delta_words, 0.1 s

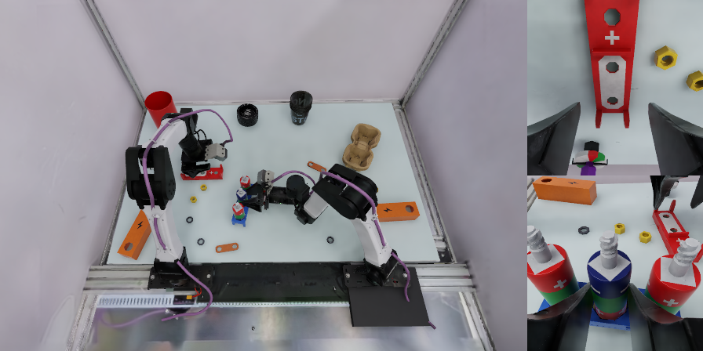R -83 893 435, -100 1 9, 9 0 100, 36. L -270 903 570, 17 99 0, 2 0 -100, 71. Camera 969, -1 86 51, 100 2 0

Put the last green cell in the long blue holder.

R right 0 close 10 L right 0 tipaway 0 open 1
